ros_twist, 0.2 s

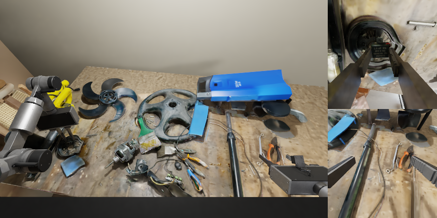R 395 -411 173, 77 -3 -63, -2 -100 2, 92. L 545 473 59, -16 -4 -99, 23 -97 0, 28. Base. Camera 144 1 731, 66 1 -75, 0 -100 -1

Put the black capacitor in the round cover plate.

right_twist: {linear: {x: 0.000, y: 0.000, z: 0.000}, angular: {x: 0.00, y: 0.00, z: 0.00}}
right_gripper: {position: 0.092}
left_twist: {linear: {x: 0.000, y: 0.001, z: -0.050}, angular: {x: 0.00, y: 0.00, z: 0.01}}
left_gripper: {position: 0.000}
cmd_vel: {linear: {x: 0.000, y: 0.000}, angular: {z: 0.00}}
